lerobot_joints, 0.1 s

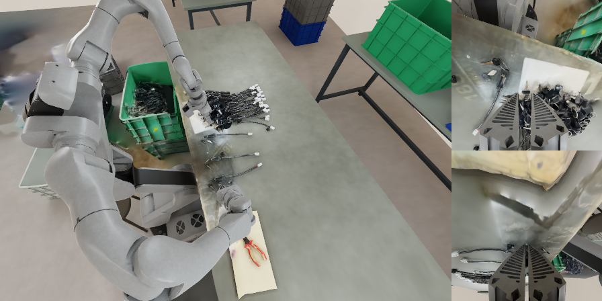R joints 44 -68 -155 -103 -138 -9 -41, 391 -190 31, -4 58 -81, -100 -7 0, 2. L joints -57 42 155 -131 11 9 -48, 416 221 65, 19 11 -97, -29 96 5, 31. Camera 302 -506 949, 15 49 -86, 96 -29 1
{"right_j1.pos": 43.9, "right_j2.pos": -68.5, "right_j3.pos": -155.5, "right_j4.pos": -102.9, "right_j5.pos": -138.1, "right_j6.pos": -8.9, "right_j7.pos": -40.9, "right_grip.pos": 2, "left_j1.pos": -57.4, "left_j2.pos": 42.0, "left_j3.pos": 155.1, "left_j4.pos": -131.3, "left_j5.pos": 10.6, "left_j6.pos": 9.3, "left_j7.pos": -48.2, "left_grip.pos": 26}

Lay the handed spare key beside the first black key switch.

{"right_j1.pos": 43.7, "right_j2.pos": -68.5, "right_j3.pos": -155.4, "right_j4.pos": -102.8, "right_j5.pos": -138.1, "right_j6.pos": -8.9, "right_j7.pos": -40.8, "right_grip.pos": 0, "left_j1.pos": -57.5, "left_j2.pos": 42.1, "left_j3.pos": 156.0, "left_j4.pos": -131.7, "left_j5.pos": 12.0, "left_j6.pos": 9.5, "left_j7.pos": -47.7, "left_grip.pos": 27}
